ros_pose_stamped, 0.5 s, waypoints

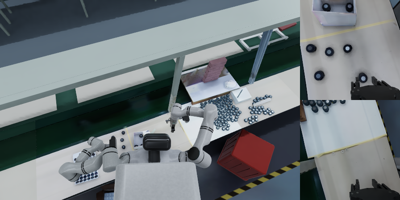R 296 -144 137, 0 1 -100, -100 -9 0, 42. L 126 343 47, 1 -10 -100, -99 -13 0, 42. Camera -190 3 1409, 51 2 -86, -1 -100 -2
right_pose: {position: {x: 0.2964, y: -0.1441, z: 0.1369}, orientation: {x: -0.738, y: 0.675, z: 0.005, w: 0.002}}
right_gripper: {position: 0.0421}
left_pose: {position: {x: 0.1257, y: 0.3434, z: 0.0471}, orientation: {x: 0.750, y: -0.659, z: 0.036, w: 0.034}}
left_gripper: {position: 0.0423}

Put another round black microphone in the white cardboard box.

right_pose: {position: {x: 0.2966, y: -0.1440, z: 0.1368}, orientation: {x: -0.738, y: 0.675, z: 0.005, w: 0.002}}
right_gripper: {position: 0.0433}
left_pose: {position: {x: 0.1251, y: 0.3431, z: 0.0196}, orientation: {x: 0.750, y: -0.660, z: 0.036, w: 0.033}}
left_gripper: {position: 0.0434}
